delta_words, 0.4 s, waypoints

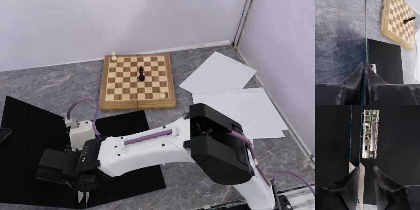R -193 647 297, -28 71 65, 95 10 31, 24. L -394 533 343, 9 40 91, 75 -63 20, 2. Camera 717, 1 77 63, 100 -1 0

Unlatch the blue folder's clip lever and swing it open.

R up 4 near 1 tipaway 0 open 1 L right 8 down 4 near 2 cw 3 tipright 1 close 2
